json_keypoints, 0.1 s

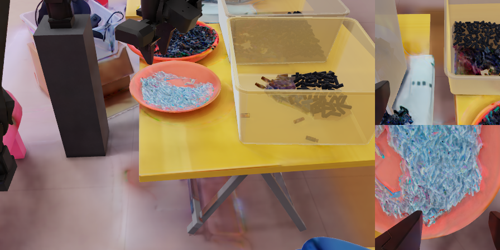R 285 -91 113, -4 -2 -100, -54 -84 4, 45. L 349 316 304, 79 2 -62, 2 -100 -1, 86. Camera 308 -787 499, 4 77 -64, 100 -6 0
{"right": {"points": [290.3, -89.1, 232.7, 302.7, -63.9, 111.6, 267.5, -118.4, 114.1]}, "left": {"points": [254.6, 313.3, 378.5, 349.7, 262.9, 303.5, 348.0, 368.9, 304.9]}}

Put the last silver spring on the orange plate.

{"done": true}
